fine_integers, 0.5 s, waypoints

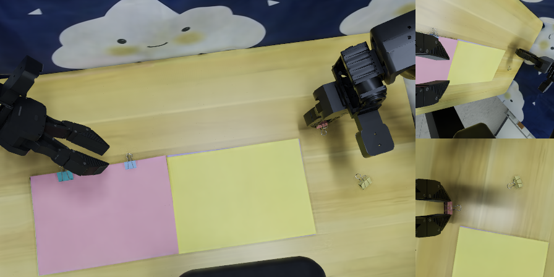R 381 -248 59, 0 1 -100, -18 98 1, 23. L 332 198 187, -36 -72 -60, -85 -2 53, 39. Camera 156 25 1018, 22 -3 -98, -13 -99 0
38077,-24790,5917,-2762,31248,91,2256,33214,19775,18729,17602,-13580,2160,3908

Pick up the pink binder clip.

37752,-25223,5783,10980,29446,-5,1168,33351,18779,18529,17826,-13201,2307,3984
